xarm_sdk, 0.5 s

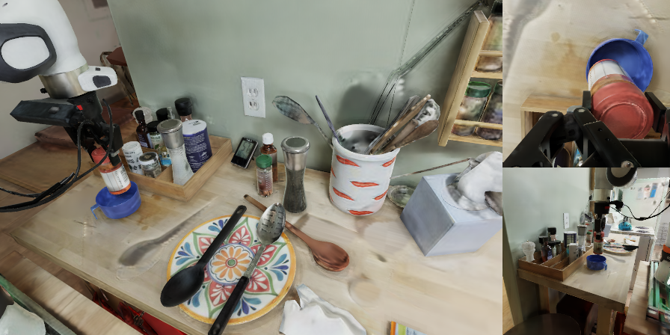R 348 67 165, 1 -1 -100, -16 99 -1, 56. Camera 35 -540 528, 68 44 -58, 49 -87 -8
arm.set_servo_cartesian([347.5, 67.2, 164.5, -179.3, 0.3, -170.8])
arm.set_gripper_position(535)

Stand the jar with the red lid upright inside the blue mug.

arm.set_servo_cartesian([347.3, 86.9, 171.6, -180.5, 0.1, -171.4])
arm.set_gripper_position(147)
